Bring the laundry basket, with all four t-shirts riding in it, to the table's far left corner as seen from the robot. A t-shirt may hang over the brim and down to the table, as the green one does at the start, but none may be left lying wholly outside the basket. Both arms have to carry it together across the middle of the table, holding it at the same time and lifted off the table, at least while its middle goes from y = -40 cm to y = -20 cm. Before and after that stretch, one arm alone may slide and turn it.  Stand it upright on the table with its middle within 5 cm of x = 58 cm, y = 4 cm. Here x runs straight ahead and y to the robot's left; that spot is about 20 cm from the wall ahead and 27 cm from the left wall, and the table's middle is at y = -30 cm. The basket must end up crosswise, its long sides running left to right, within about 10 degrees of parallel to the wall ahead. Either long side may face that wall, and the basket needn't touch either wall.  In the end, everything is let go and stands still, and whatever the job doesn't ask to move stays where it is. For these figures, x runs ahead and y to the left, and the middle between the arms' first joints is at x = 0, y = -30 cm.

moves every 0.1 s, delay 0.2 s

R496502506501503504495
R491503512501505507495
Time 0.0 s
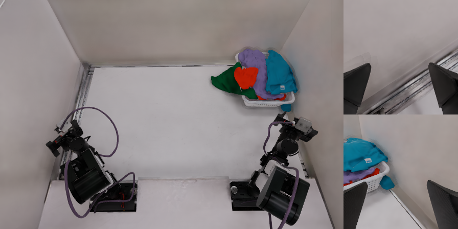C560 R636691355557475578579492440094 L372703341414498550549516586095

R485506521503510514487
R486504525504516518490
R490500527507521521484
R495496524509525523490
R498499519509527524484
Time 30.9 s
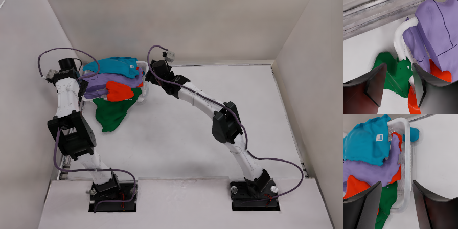C560 R478695420467543584585553506048 L391697392456581538530474592043

R505519496495502495500 L501504505503499498500
R505519496495502495500 L501504505502499498500
R505519496495502495500 L501504505502499498500
R505518496495501496500 L501505504
R504518496495501496500 L501505503
R504517497496501496500 L501505503
R503516497496501497500 L501505503
R503515497496501497500 L501505503
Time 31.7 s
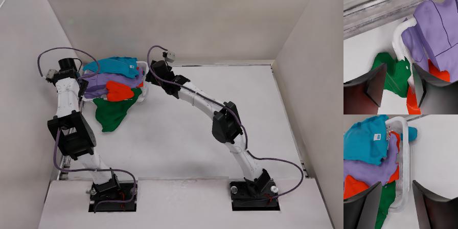C560 R478696419468544584585552505048 L391697392456581539530473591043

R503515497496501497500 L501505503
R503515497496501497500 L501505503
R503515498496501497500 L501505503
R503515498497501497500 L501505503
R502513498497501497500 L501505502
R502512499497501498500 L501505501
R502512499498501498500 L500506500
R501512499498501498500 L500506499
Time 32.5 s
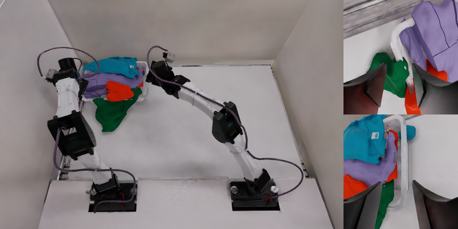C560 R479697419469545584586551504048 L392697393456581540529471591043

R501511499498501498500 L500506499
R501511499498501498500 L500506499
R501511499 L500507499
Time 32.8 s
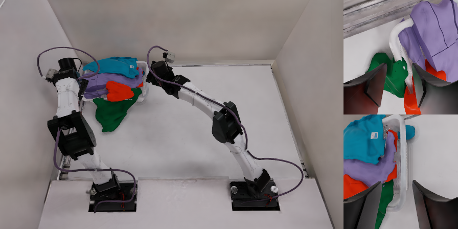C560 R479697419469545584586551504048 L392697393456580540529470591043

done
